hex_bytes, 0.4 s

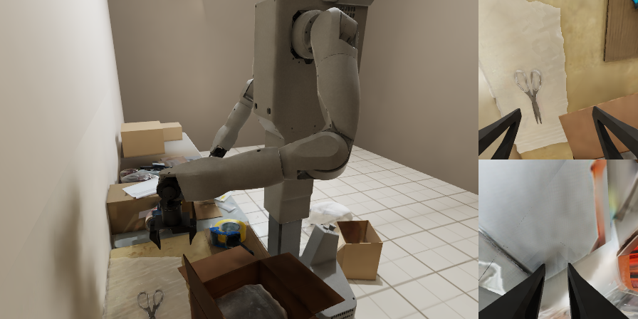R -198 734 1552, -32 92 -21, -74 -38 -55, 29. L -200 553 755, -1 100 10, 98 -1 20, 90. Base. Camera 745, 0 34 94, 100 0 0

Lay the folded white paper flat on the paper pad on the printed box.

8008028037F17F97FEAB580080080080080080000F800800800
